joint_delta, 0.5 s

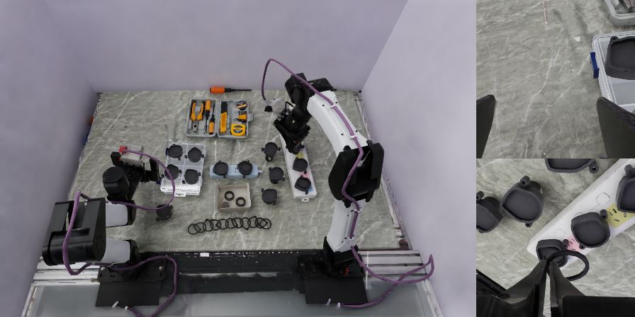R joints 15 111 107 -80 -13 -29, 342 -192 160, 4 24 -97, 71 -69 -14, 4. L joints 6 79 9 59 14 7, 344 301 89, 97 -14 -18, -16 -98 -8, 88. Camera -185 -1 953, 52 -2 -85, -2 -100 1

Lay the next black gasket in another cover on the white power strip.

R436671707453487611496
